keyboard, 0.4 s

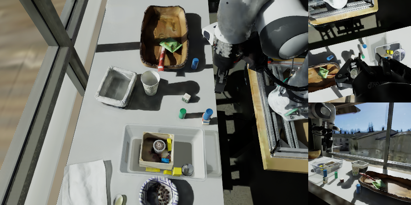R 226 611 384, 11 99 -10, -30 -7 -95, 58. Camera 904, 0 89 46, 100 0 0

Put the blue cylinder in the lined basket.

> f44 s14 i3 q1 j3
